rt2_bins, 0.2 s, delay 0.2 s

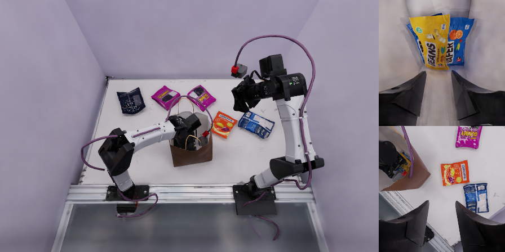R 285 -191 359, 42 49 -76, 75 -66 -1, 49. L 201 53 90, 2 -17 -98, -100 -8 -1, 48. Camera -163 14 969, 49 -1 -87, -1 -100 1

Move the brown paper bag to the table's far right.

0 128 128 128 128 128 128 115 128 127 149 126 130 129 140
